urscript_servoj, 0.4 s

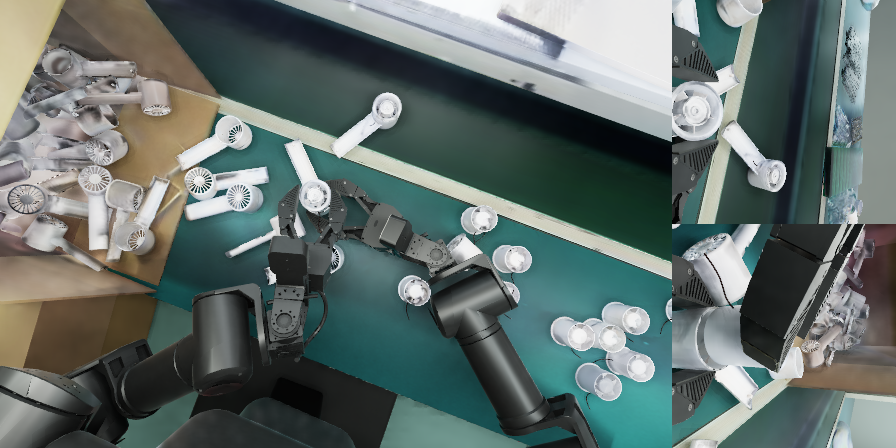R joints -13 -31 48 -97 -18 4 40, 347 108 31, 8 94 -34, 100 -8 0, 56. L joints 22 18 -37 -145 28 38 72, 345 109 117, 81 24 -54, 27 -96 -1, 56. Camera 266 32 758, 7 4 -100, 36 -93 -1
servoj([-0.2244, -0.5475, 0.8385, -1.6905, -0.3073, 0.0746, 0.6895]) # right
rq_move(122) # right
servoj([0.3793, 0.3107, -0.6419, -2.5267, 0.4932, 0.6680, 1.2569]) # left
rq_move(123) # left

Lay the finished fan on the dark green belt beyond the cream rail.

rq_move(217) # right
servoj([0.3798, 0.3171, -0.6434, -2.4858, 0.4798, 0.6260, 1.2343]) # left
rq_move(221) # left
